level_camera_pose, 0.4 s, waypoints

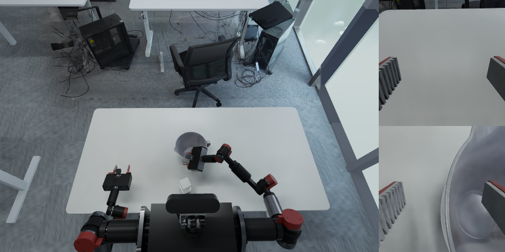R -9 1230 526, -59 75 31, 24 -21 95, 62. L -399 1226 468, -3 40 92, 100 1 3, 70. Camera 1369, 1 85 53, 100 -1 0
R498808381441575531524479595062 L400807367497540592600501503070

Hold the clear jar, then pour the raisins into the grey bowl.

R498801380442575531524480595070 L400806367497540592600501503070
